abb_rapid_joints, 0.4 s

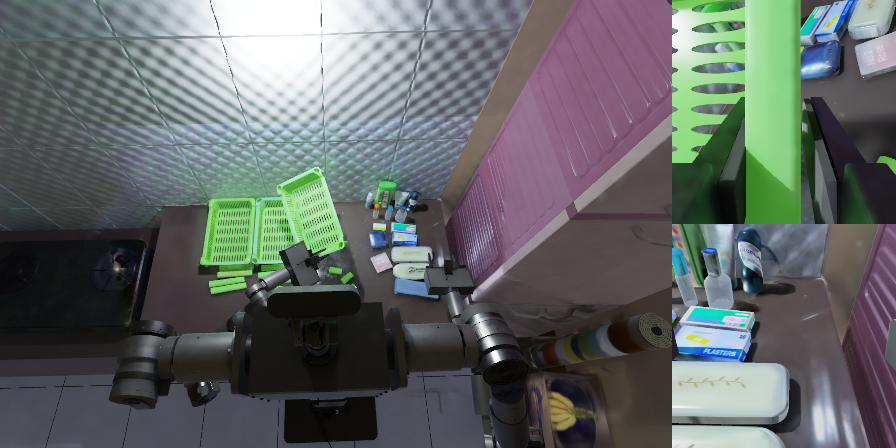R joints 61 -73 -75 -119 27 24 -6, 373 -435 161, 93 -3 -35, -3 -100 2, 80. L joints -80 -89 153 -123 18 52 24, 392 -9 191, 56 -72 -41, -80 -36 -48, 15. Camera -132 -33 1419, 46 -2 -89, -4 -100 0
T_ROB_R: MoveAbsJ [61.0,-73.2,-75.5,-118.9,26.7,23.6,-6.5], vmax, fine, tool0;
T_ROB_R: g_MoveTo 80.0;
T_ROB_L: MoveAbsJ [-79.8,-89.0,153.3,-123.0,17.6,51.8,23.7], vmax, fine, tool0;
T_ROB_L: g_MoveTo 15.0;

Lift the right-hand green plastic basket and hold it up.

T_ROB_L: MoveAbsJ [-76.1,-88.4,147.0,-121.6,18.0,35.7,20.5], vmax, fine, tool0;
T_ROB_L: g_MoveTo 0.0;
